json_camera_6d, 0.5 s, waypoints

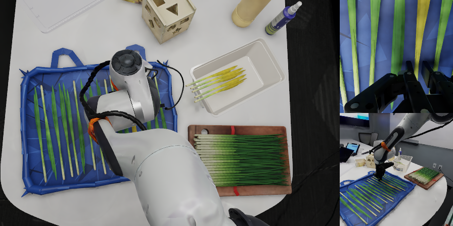R -149 -53 845, -15 18 97, -97 17 -18, 19. Camera 853, 15 -17 -97
{"arm": {"position": [-0.149, -0.053, 0.845], "rotation": [0.201, 0.968, -0.153, -0.968, 0.172, -0.181], "gripper": 0.019}}

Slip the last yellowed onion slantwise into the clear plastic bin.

{"arm": {"position": [-0.150, -0.054, 0.845], "rotation": [0.201, 0.968, -0.150, -0.968, 0.173, -0.183], "gripper": 0.000}}
